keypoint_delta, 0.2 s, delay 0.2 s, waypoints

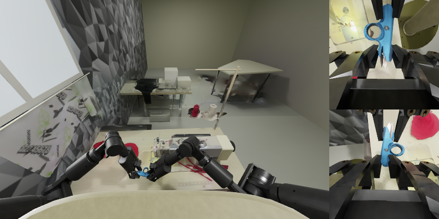R -90 715 291, -53 85 5, 10 1 100, 15. L -163 727 306, 21 98 -4, -17 0 -98, 29. Base. Camera 844, 0 61 80, 100 0 0

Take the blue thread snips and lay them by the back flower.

R500500500498499485501499514 L502500499498500506495500496 B500500500
